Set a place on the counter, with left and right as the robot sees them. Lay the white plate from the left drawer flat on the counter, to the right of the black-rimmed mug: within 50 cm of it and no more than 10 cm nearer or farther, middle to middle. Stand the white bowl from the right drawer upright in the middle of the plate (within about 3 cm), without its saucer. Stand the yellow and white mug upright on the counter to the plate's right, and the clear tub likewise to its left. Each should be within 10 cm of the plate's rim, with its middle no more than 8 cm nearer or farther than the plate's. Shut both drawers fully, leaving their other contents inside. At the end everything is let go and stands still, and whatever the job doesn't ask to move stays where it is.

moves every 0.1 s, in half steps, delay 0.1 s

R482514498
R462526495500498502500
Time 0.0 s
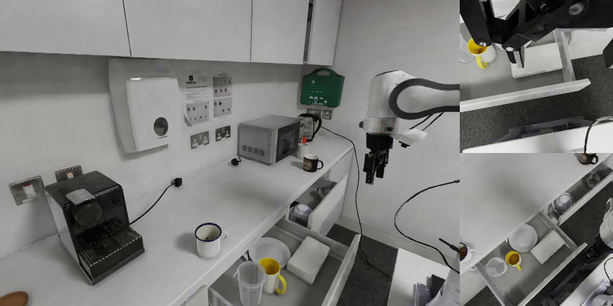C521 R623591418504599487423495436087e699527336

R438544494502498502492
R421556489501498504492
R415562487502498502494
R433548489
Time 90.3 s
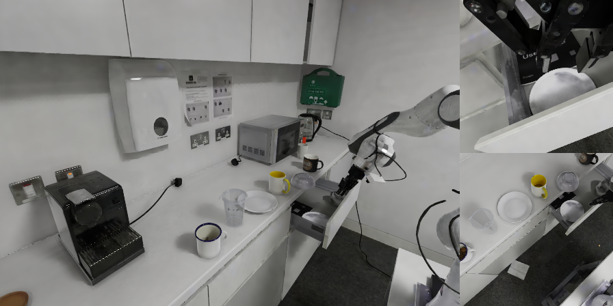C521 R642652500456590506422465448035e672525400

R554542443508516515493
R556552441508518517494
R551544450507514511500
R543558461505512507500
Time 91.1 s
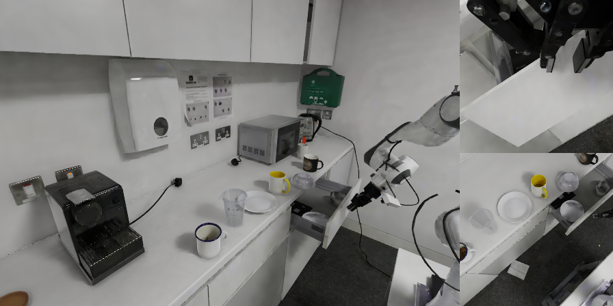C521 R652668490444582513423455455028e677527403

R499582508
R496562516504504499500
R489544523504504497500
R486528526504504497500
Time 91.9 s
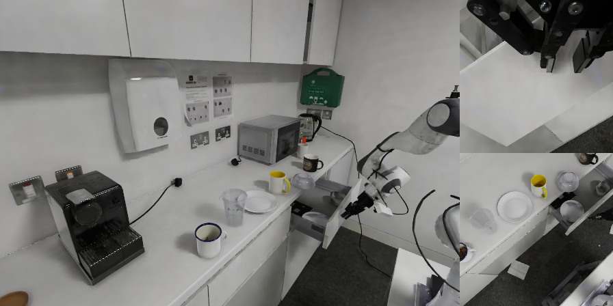C521 R647680493443581513424454455028e679535414

R471508534499514506500
R458506545496520518500
R444504555492528531500
R437502562490532541500
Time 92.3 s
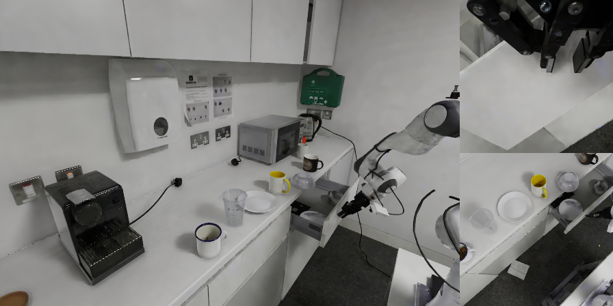C521 R644680496441579514424450458028e679537417

R434500568488534545500
R434498570487534549500
R436496570487534549500
R438494572487536549500
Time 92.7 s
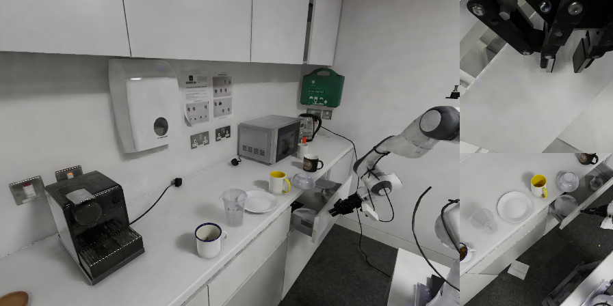C521 R634681503428567518431433472028e682543423

R440492575487536549500
R440492575487536549500
R440492575487536549500
R442492573487536549500
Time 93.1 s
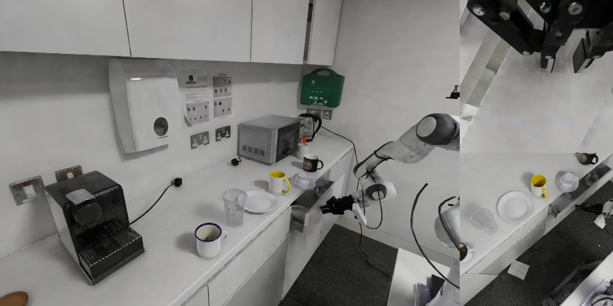C521 R625681510417550526446417487028e686551428

R442492573487536549500
R444492571487536549500
R462492556489526535500
R469492552489526535500
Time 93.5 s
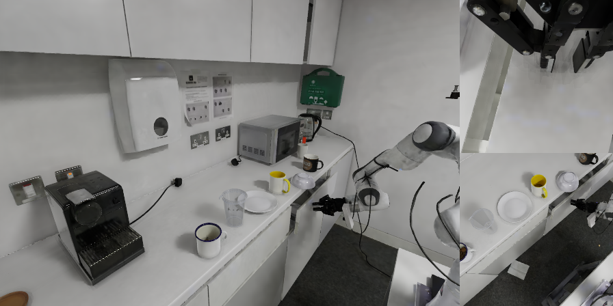C521 R616681518413533536465406499028e689560434

R473492549489528537500
R481492540490524531500
R481494536493518521500
R483496534494514513500
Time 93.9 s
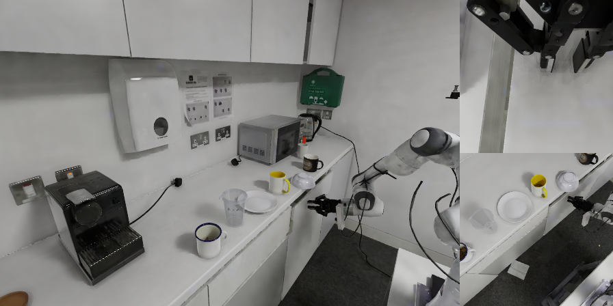C521 R611680523412521543479402505028e691566436

R484494532495510507500
R486494526495508505500
R487494524496508503500
R485496522496508501500
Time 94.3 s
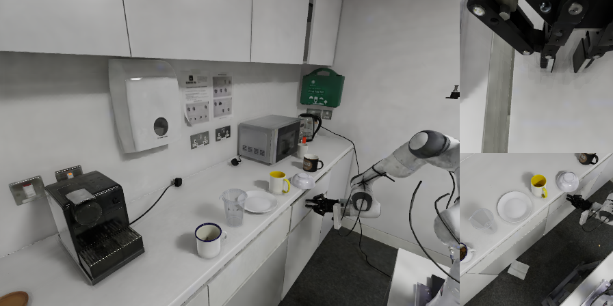C521 R609680526412518545484402507028e691569438

R483498522496506501500
R481498522496506499500
R479498523496506499500
R479500523496506499500
R479500523496506499500
R479498523496506499500
R479498523496506499500
R479500523496506499500
R479500523496506499500
R479500523496506499500
R479500523496506499500
R490496515501506508500
R499494506506508515500
R521490491514508528500
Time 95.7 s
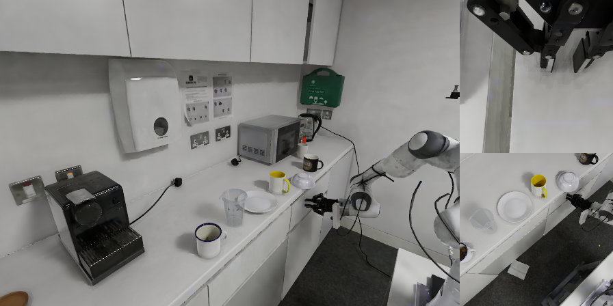C521 R609680527412516546485401506028e691570438

R542486473523510539500
R557488465526512544500
R566490458528512546500
R552484460530510546500
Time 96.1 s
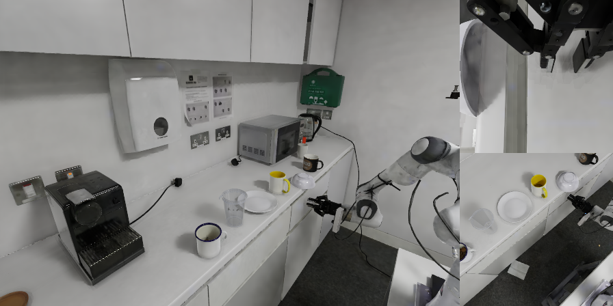C521 R613676525413494548504400496028e697577438

R534476470530508546500
R516470484530508546500
R507466495530508544500
R502464500532508545500
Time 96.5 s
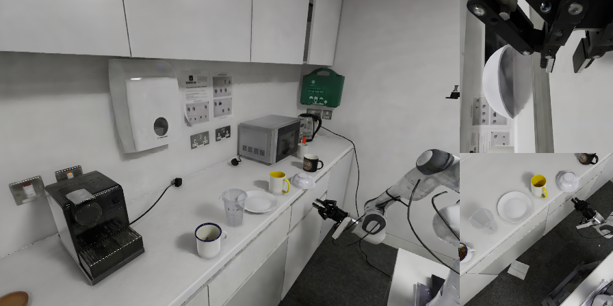C521 R619672520420466549528406482028e705591438

R504464503532508547500
R507464505532508547500
R509466505532510547500
R509468505532510547500
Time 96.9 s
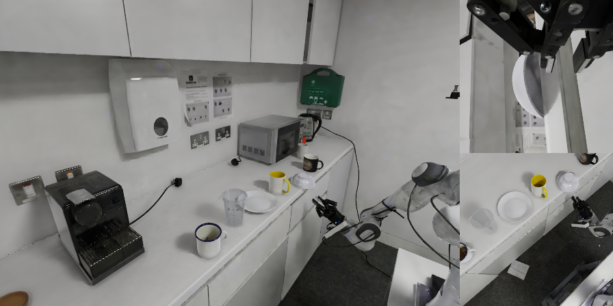C521 R619666519432441543549419468028e704605438

R507470505534510547500e439612502
R505470505532510547500e423606502
R503472504532508545500
R501480510524508535500
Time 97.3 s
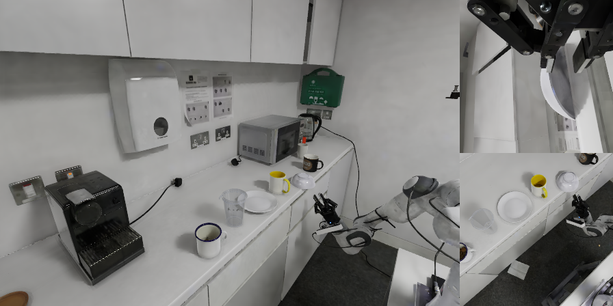C521 R620660518450421534565439454028e699620438

R506486515516508528500
R512492518510506519500e449534501
R514496516505504511500e466516501
R510498513
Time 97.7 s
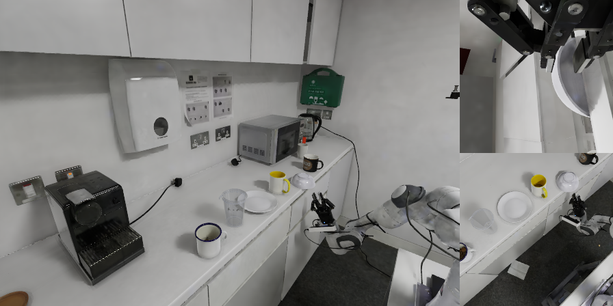C521 R619658518462412527571453448028e690628438

R511498511
R511498511
R509500511
R505500509
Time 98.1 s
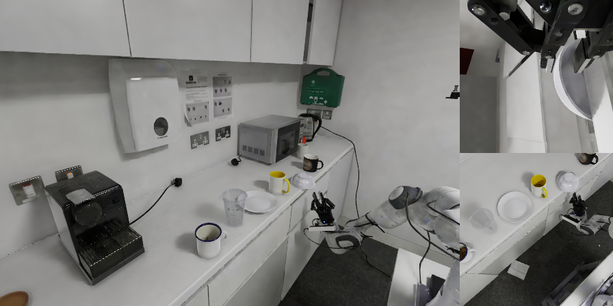C521 R620658519463411526571454447028e688629438

R499500504
hold
hold
hold
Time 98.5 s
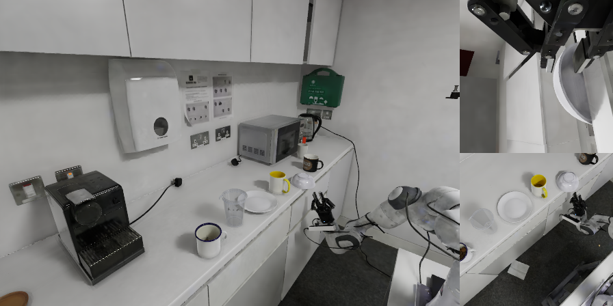C521 R621658520463411527571455447028e687629438

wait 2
R498492502
R496484503
R489472509
R484458512e485452520
R480452513e483442524
R473450508
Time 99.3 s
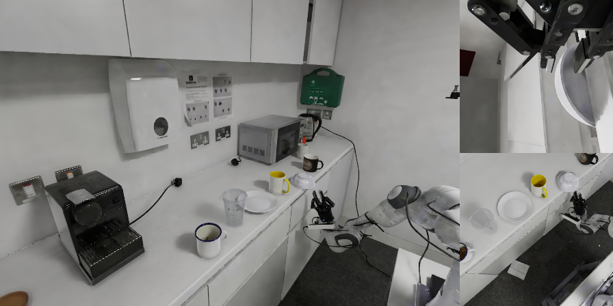C521 R620655521464410527571456446028e687628439

R473454504
R481462504
R490472501
R492480501494502497500e494452513
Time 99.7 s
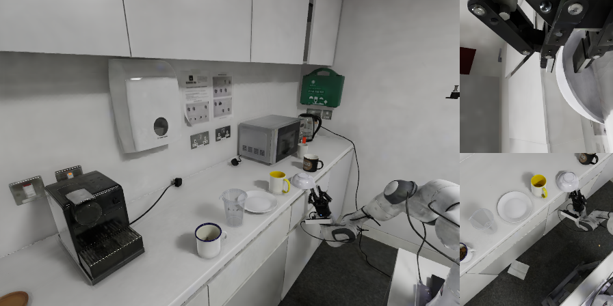C521 R617649523464410525572456446028e683622441

R492486499494502497500e490456513
R490488497494500497500
R489490494
R495492495
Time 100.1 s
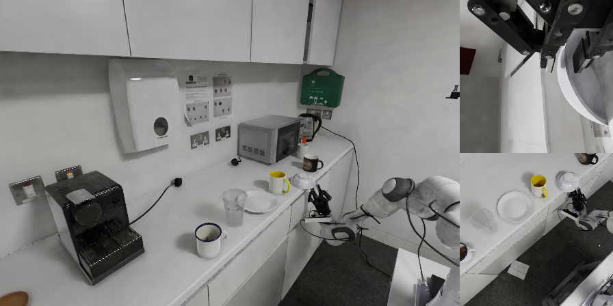C521 R616647524464410526571456445028e682619442

R499494494496500499472
R499496494496500499472
R499496496496500499475
R499498496496500499485
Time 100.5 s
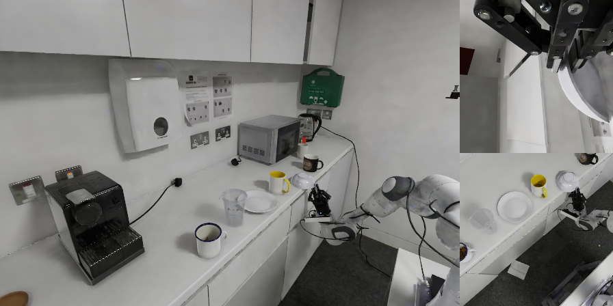C521 R616647523464410526572455446012e682618443

R498498498498500498491
R500502498498500498491
R498504500498502498491
R498506500
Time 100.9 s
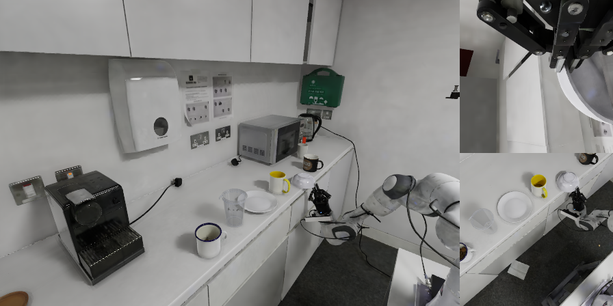C521 R616646523464411527572455447008e682616443

R498508502
R498508502
R498508502
R500500500
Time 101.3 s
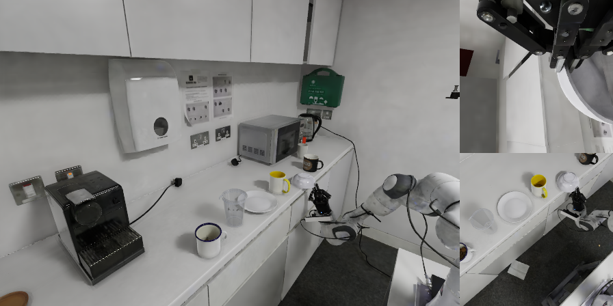C521 R616645523464411527571455447008e683616443

R502492500
R511472491
R518452484e515436508
R529438476e523418507
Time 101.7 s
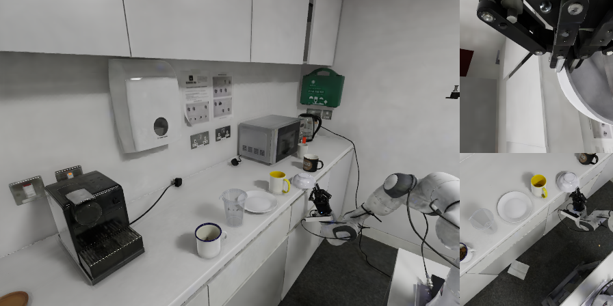C521 R617645522464411528571454446008e684614443

R534428468
R532434470
R528440473
R517450480503498504493
